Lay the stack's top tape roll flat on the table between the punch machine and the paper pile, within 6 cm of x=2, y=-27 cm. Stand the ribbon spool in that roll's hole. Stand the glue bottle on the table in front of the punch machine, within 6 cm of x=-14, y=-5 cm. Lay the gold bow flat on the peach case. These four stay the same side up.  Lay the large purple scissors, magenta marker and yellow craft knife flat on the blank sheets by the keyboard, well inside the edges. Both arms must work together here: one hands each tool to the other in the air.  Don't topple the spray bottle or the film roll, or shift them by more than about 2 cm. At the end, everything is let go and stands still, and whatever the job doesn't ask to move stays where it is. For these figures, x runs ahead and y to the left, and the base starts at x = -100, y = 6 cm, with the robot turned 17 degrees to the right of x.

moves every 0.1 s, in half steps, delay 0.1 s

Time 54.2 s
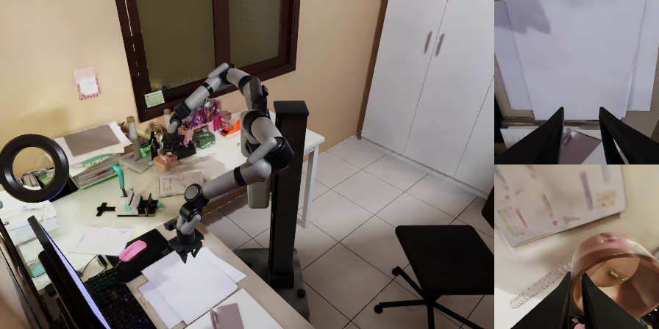C534 R406750634500600500400500509010e474658671 L447747465500600500575500567035e519649483

R452508450498490500500
R438508440498488502500
R458504446498488500500
R460510450498490500500
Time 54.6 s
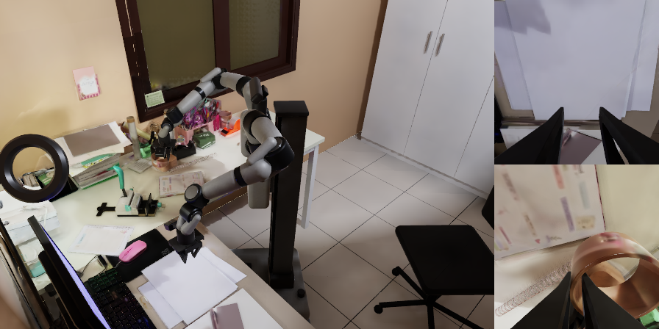C534 R398752626500600501400500504010e465662666 L447747465500600500575500567035e519649483

R452514448498490500500
R442518438498488502500
R462512447498488500500
R466522455498492500500
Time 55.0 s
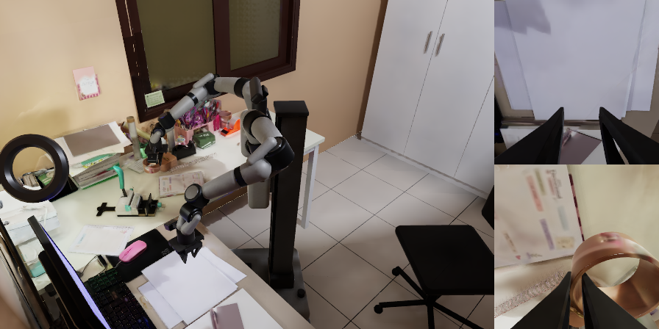C534 R389754618500600501400500498010e457667660 L447747465500600500575500567035e520649483

R458534456498494500500
R463532463498494500500
R475542459496494500500
R469552467
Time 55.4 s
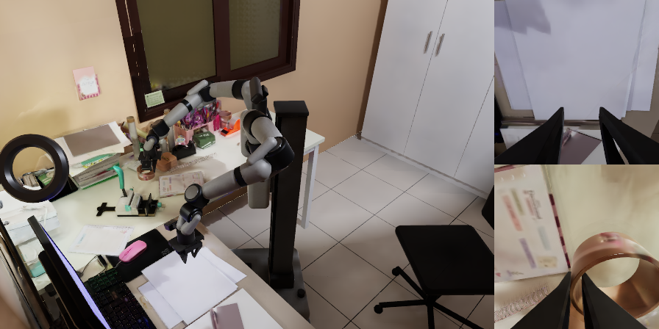C534 R383761613500600501400500495010e451673654 L447747465500600500575500567035e520649483

R475544477
R489534478
R489524482
R485518485
